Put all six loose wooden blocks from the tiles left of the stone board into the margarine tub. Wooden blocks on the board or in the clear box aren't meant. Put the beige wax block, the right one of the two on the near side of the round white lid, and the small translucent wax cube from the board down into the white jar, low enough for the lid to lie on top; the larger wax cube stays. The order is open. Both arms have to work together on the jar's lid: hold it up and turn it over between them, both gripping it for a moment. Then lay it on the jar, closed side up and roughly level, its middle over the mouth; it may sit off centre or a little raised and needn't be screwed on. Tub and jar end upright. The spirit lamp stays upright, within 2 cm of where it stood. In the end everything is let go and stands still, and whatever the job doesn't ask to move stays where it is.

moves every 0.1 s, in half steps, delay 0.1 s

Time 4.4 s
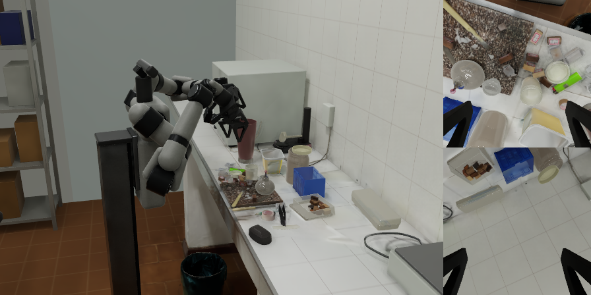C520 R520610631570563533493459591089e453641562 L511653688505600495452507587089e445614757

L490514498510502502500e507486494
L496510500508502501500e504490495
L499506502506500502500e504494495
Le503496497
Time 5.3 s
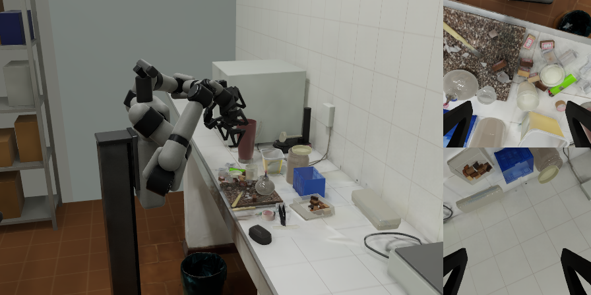C520 R520610631570563533493459591089e453641562 L508656687502600502454500589089e446612756

L485562522499496502500
L471596536498492504460e456496519
L463612548497492503460e447490519
L463606559497492501467
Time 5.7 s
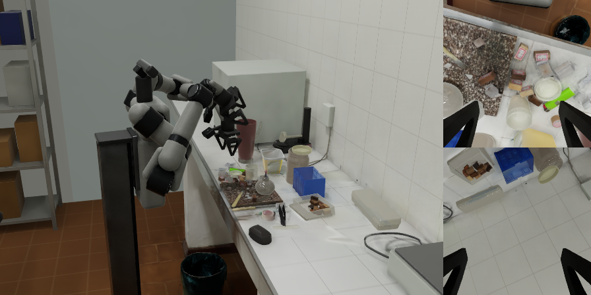C520 R520610631570563533493459591089e453641562 L504671691499600502452498588066e442613758

L470596559498490499487
L476598533497494501500
L485594509e501528498
L499566497e511520494
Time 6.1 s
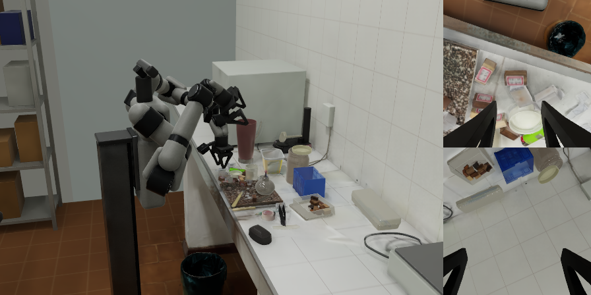C520 R520610631570563533493459591089e453641562 L498693701499600502447497585042e435616761

L503542493
L509516493
L504508495
L502502496
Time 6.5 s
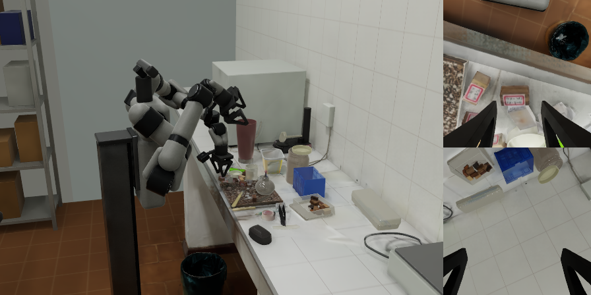C520 R520610631570563533493459591089e453641562 L498698701499600502448497585042e436618760

L503500497
L503500497
L502502494
L501502498
hold
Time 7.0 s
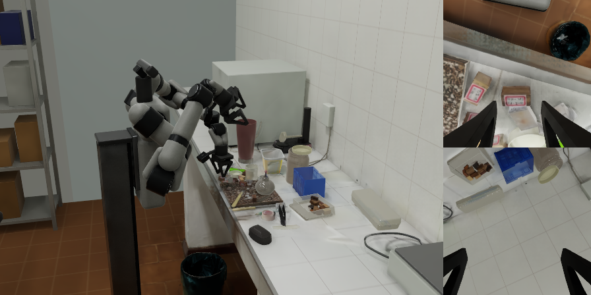C520 R520610631570563533493459591089e453641562 L498698700499600502448498585042e436619760

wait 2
L501506498499498502500
L503512499
L503522499
L503528499
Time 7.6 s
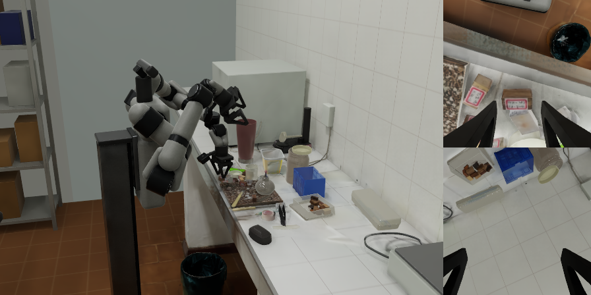C520 R520610631570563533493459591089e453641562 L499699700499600501447498585042e436620760

L501520498500498500494
L497512497500498500494
L501504498500500500488
L499502497500500500488
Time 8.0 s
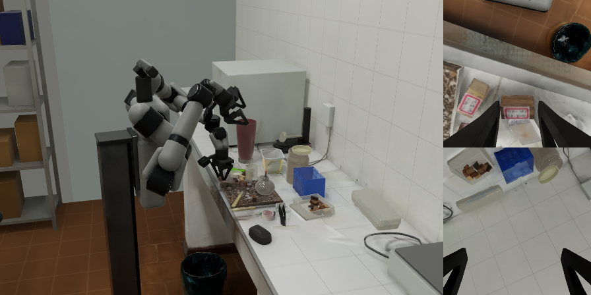C520 R520610631570563533493459591089e453641562 L499703701499600501446498584035e437622760

L499500497500500500488
L499500497500500500488
L498500499500500500494
L498476499500498500494
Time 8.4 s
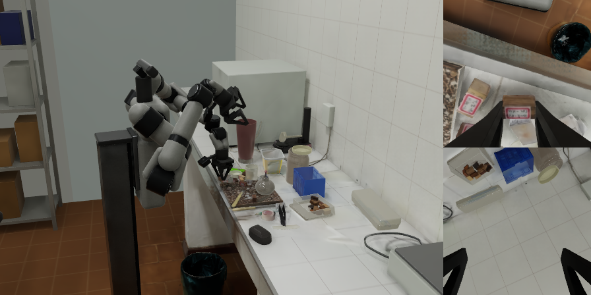C520 R520610631570563533493459591089e453641562 L499703700499600501446498584029e437621760

L500450500500498500494
L531424515498480499504
L567412538498460499500
L591422552499452497500
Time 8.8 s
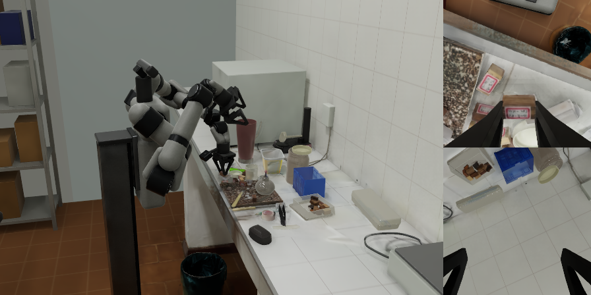C520 R520610631570563533493459591089e453641562 L503693700500600498439502579029e437618760

L596438556498452499500
L604452553496450500500
L607454545496452500500e553488476
L611464545496452500500e560490468
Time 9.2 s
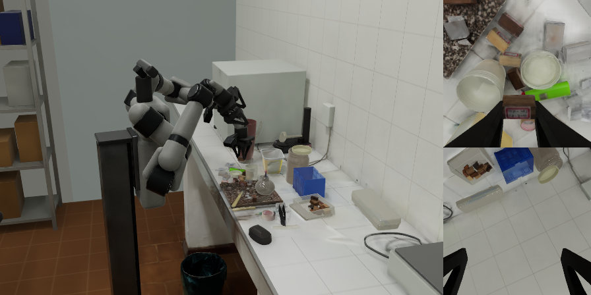C520 R520610631570563533493459591089e453641562 L524682712503600496415504553029e442616758

L614466544496454500500
L615482540494454500500
L612498537494454500500
L585536524494460500500e566520445
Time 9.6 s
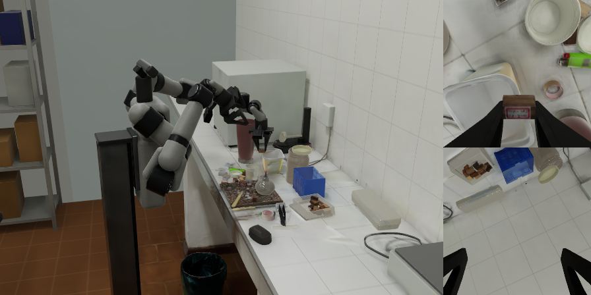C520 R520610631570563533493459591089e453641562 L547677723506600494402507520029e455617751

L558572512495464502500e553528450
L526578500497480503500
L508562490
L501532492498502499514
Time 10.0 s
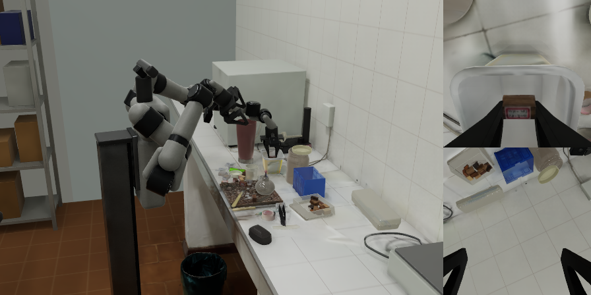C520 R520610631570563533493459591089e453641562 L557691726505600493400505500029e464623743

L503510499499502497507
hold
hold
hold
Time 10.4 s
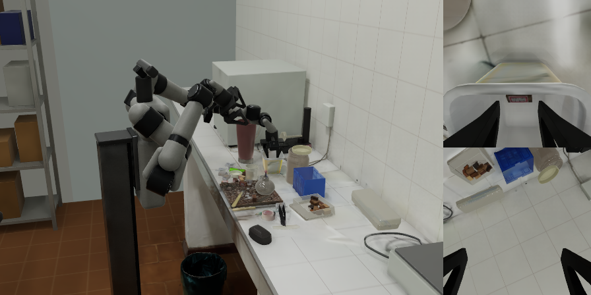C520 R520610631570563533493459591089e453641562 L557692726506600492400506500036e464624742

hold
hold
hold
L500468500
L498438499
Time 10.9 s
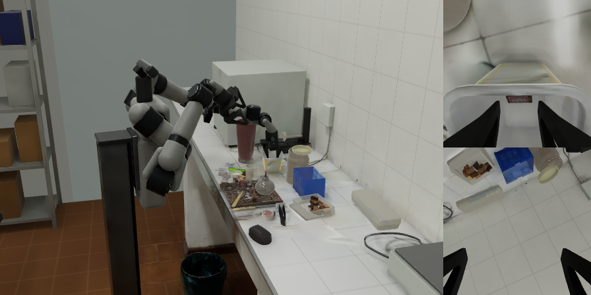C520 R520610631570563533493459591089e453641562 L557692726507599492400507501036e464623743

L459426475503498503500
L418432452502496505500
L387464437501498507504
L382484446503494508500
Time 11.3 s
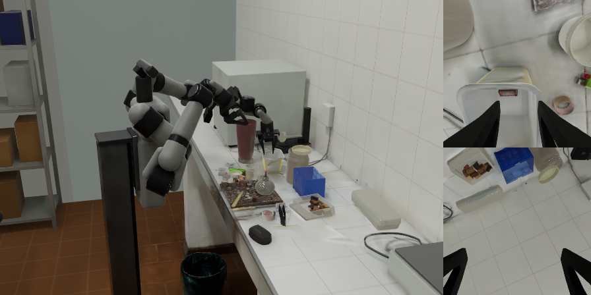C520 R520610631570563533493459591089e453641562 L549679718507600494400508501036e458617747

L380500445503492508508e455460525
L385504436502494505506e465466516
L390506436503496503500
L388516435502496505500
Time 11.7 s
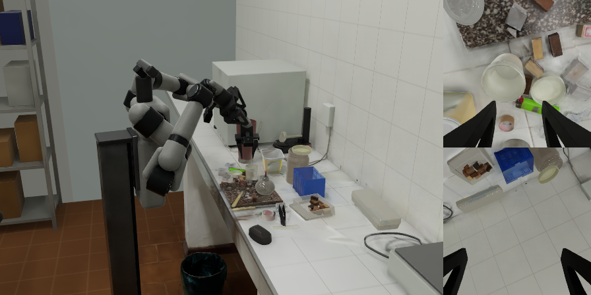C520 R520610631570563533493459591089e453641562 L525680704503600496400503498043e450611752

L392536437501496507500
L401548441502496505500
L440562461
L469574475
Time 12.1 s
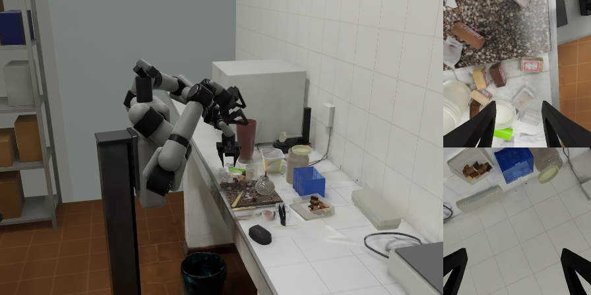C520 R520610631570563533493459591089e453641562 L505687693500600498400500496043e449613753

L494562493
L498546499
L497524497
L499510497
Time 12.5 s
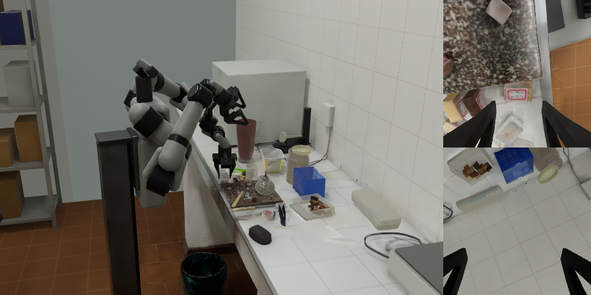C520 R520610631570563533493459591089e453641562 L503698691499600497400499495043e450620752

hold
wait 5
L501506503
L501512503499498502500
L501520503
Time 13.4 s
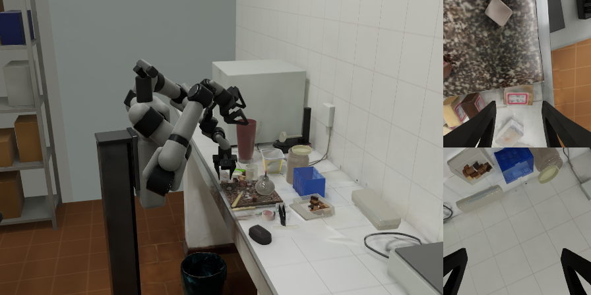C520 R520610631570563533493459591089e453641562 L503699692499600497400499495043e450621752

L501526498
L499518497500500500494
L497510497500500500494
L501500498500500500488
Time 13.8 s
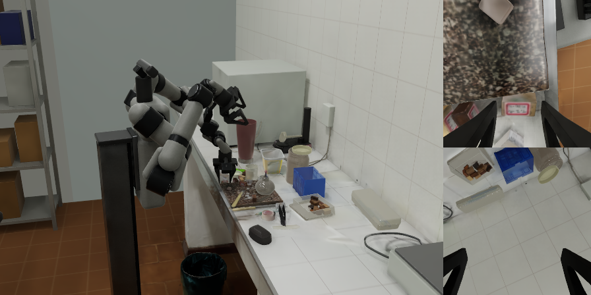C520 R520610631570563533493459591089e453641562 L503703692498600497400498494040e451623751

L501500498500500500488
L500500500500500500488
L500500500500500500488
L500500500500500500494
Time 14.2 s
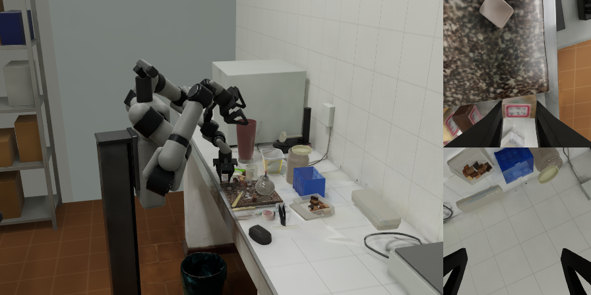C520 R520610631570563533493459591089e453641562 L503703691499600497400499494029e451623751

L498472504500500500494
L500444506500500500494
L530420534503500499504
L561414563505500498500
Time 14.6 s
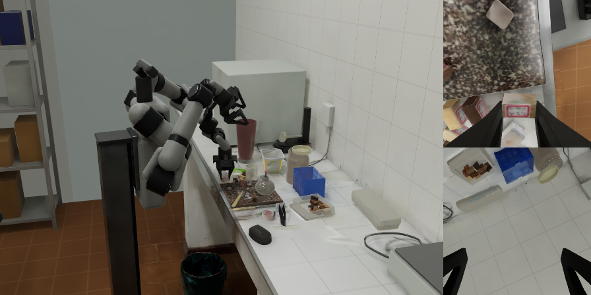C520 R520610631570563533493459591089e453641562 L504697692500600497400500495029e450620752

L582428585
L587442589504500500500
L591456591504498500500
L595460586504500500500
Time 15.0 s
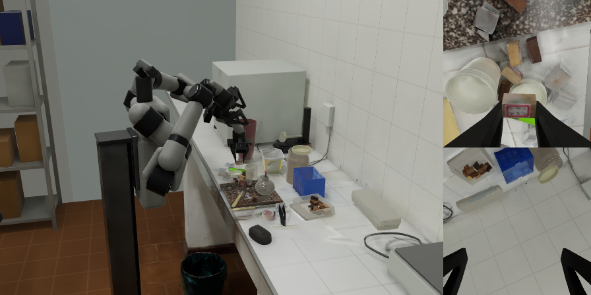C520 R520610631570563533493459591089e453641562 L523683709502600500400502496029e450610752

L599468585504500500500
L600474577505502498500
L602488574
L602500574503504499500
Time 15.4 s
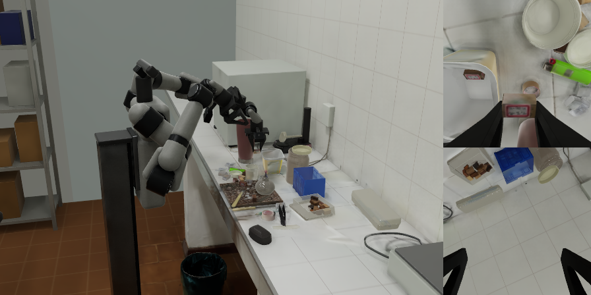C520 R520610631570563533493459591089e453641562 L542678726504600504400504495029e454610750

L580542554
L557580534502502501500
L526588506
L508574490
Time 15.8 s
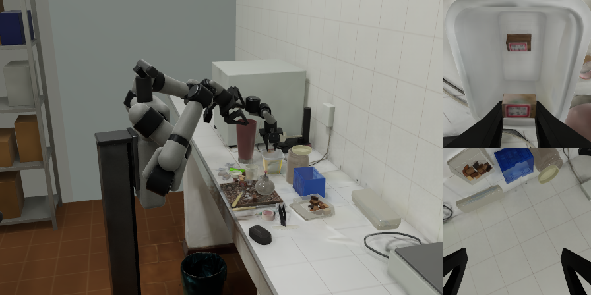C520 R520610631570563533493459591089e453641562 L557689738504600506400505495029e464617742

L502536490497504501514
L504510495500502500507
L504498500
L503496499
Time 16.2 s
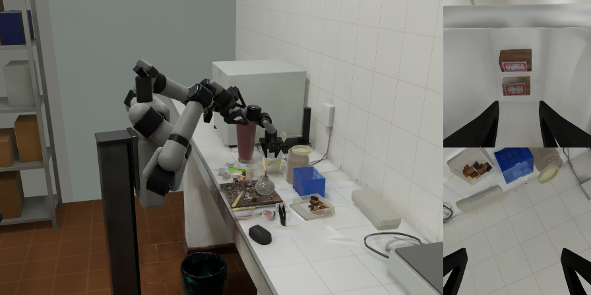C520 R520610631570563533493459591089e453641562 L557694737504600506400504497036e465621741

L502496501
L502496501
L502496501
L502496501
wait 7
L501470498
L500440500
L470420473496492500500
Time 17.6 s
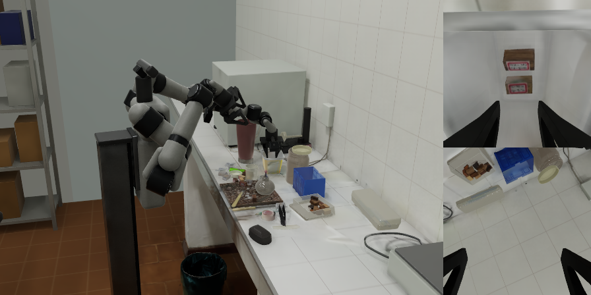C520 R520610631570563533493459591089e453641562 L558691736505600506400505498036e464620741

L434424450490484503500
L405454431491484505494
L396476432491482505494
L392496426490482504490
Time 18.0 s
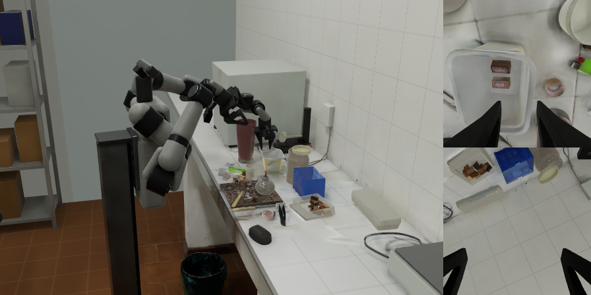C520 R520610631570563533493459591089e453641562 L546677724506600501401506488032e457612748

L397502424490482503494
L400514421490482503500e474498515
L400526416490484504500
L413552426491484505500
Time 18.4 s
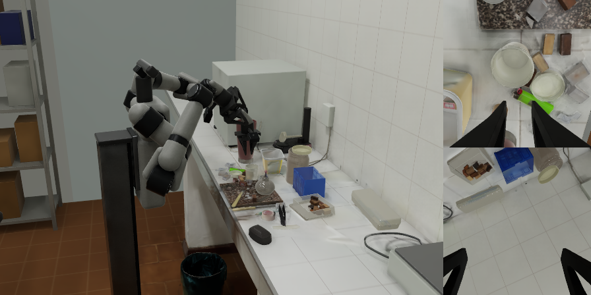C520 R520610631570563533493459591089e453641562 L526678708505600494403504476024e451611752

L426574433490484504500
L451592456491488507500
L473590465493496508500
L493566484
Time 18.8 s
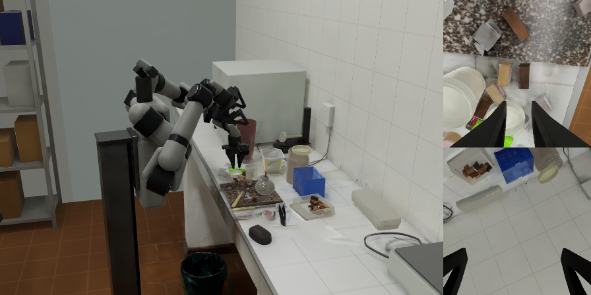C520 R520610631570563533493459591089e453641562 L515691698504599490406501466024e450622753

L497548490
L499526493
L498512495
L497504497
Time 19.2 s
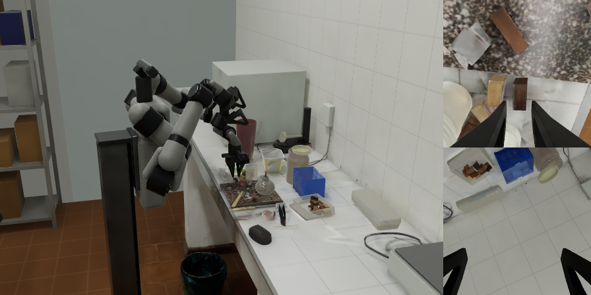C520 R520610631570563533493459591089e453641562 L515698697503599489406500465024e451627751

L497504497
L497504497
L497504497
L497504497
L497504497
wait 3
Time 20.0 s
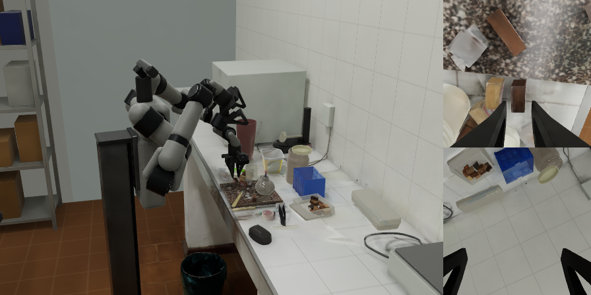C520 R520610631570563533493459591089e453641562 L514698696503599489406499465024e451628751

hold
L500506500
L502512501500502500500
L502520501
L503524499
L501518498500500500494
L501510498500500500494
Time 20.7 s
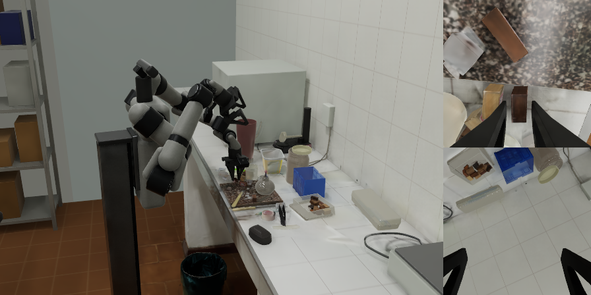C520 R520610631570563533493459591089e453641562 L515702696503599489406499466023e452629751

L504502502501500498488
L504500502501500498490
L499500502500500500491
L499500502500500500492
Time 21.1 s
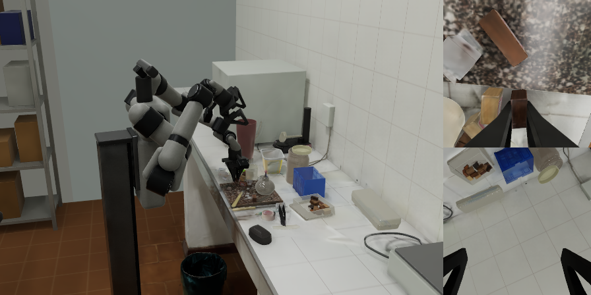C520 R520610631570563533493459591089e453641562 L515703696503599489406499467013e452630751

L499500502500500500495
L499472502500500500495
L501446503500500500504
L511410520505506498500
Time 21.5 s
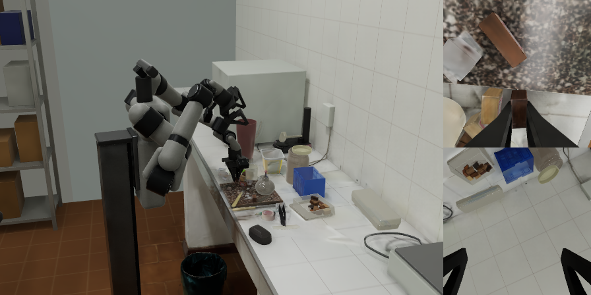C520 R520610631570563533493459591089e453641562 L515701695504599489405500468013e452628751

L521390543510510497500
L544396572512512496500
L559412589512512496500
L577442602513510499500
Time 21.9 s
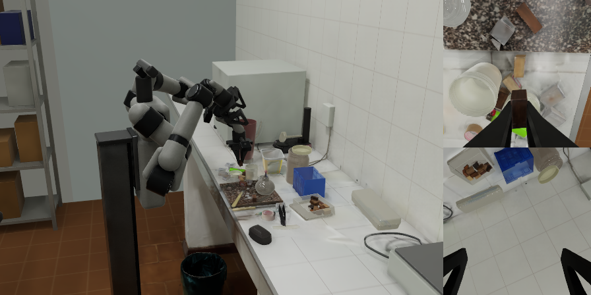C520 R520610631570563533493459591089e453641562 L521683703505600494403504476013e451614752

L588456602514510497500
L596476593512510496500
L598488577510514497500
L599514570509514499500
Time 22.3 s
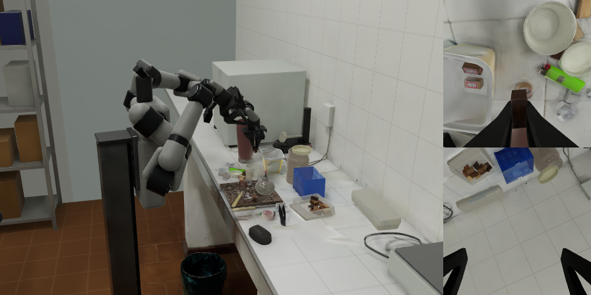C520 R520610631570563533493459591089e453641562 L542676726508600504401509485013e454609749

L598530568511512500500
L568570545508512501500
L546594521506512502500
L521590502502508501500
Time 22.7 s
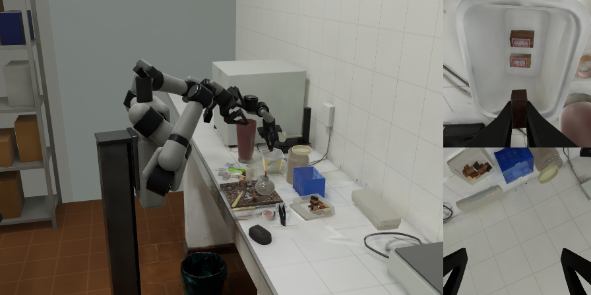C520 R520610631570563533493459591089e453641562 L556684738510599510401510493013e462614744

L507572492
L503534493498500499514
L503510497500500500507
L504498500
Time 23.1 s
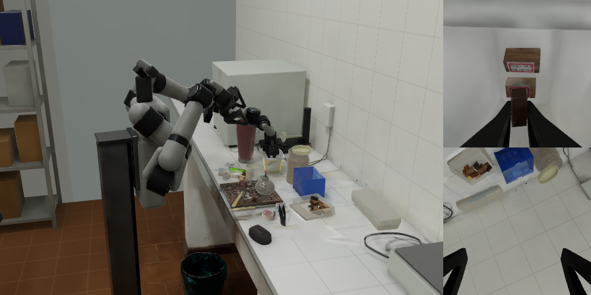C520 R520610631570563533493459591089e453641562 L558696738509599510401509495018e465621741

L504496500
L504494500
L504494500
L504494502
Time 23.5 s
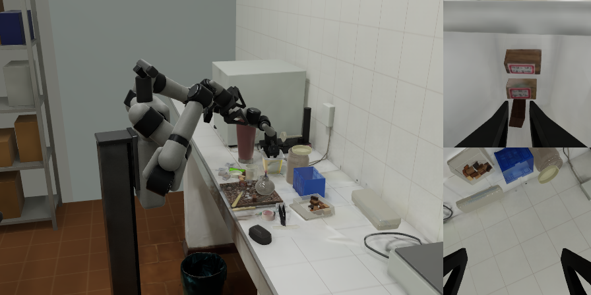C520 R520610631570563533493459591089e453641562 L558697738509599510401509495020e465621740

hold
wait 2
L500468500
L500436500
L482404475505498498500
